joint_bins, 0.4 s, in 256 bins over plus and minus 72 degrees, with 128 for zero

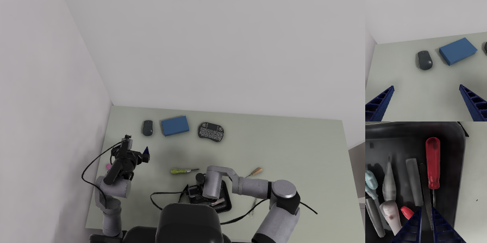R joints -65 -49 79 -113 -61 79 -112, 287 -140 33, 0 0 -100, 96 26 0, 18. L joints -8 8 8 -137 15 82 93, 442 226 199, 81 -11 -58, -13 -99 1, 103. Camera 77 -4 1336, 40 2 -91, 6 -100 1

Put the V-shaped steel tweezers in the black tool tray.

129 113 118 114 119 134 155 43 128 128 128 128 128 128 128 255
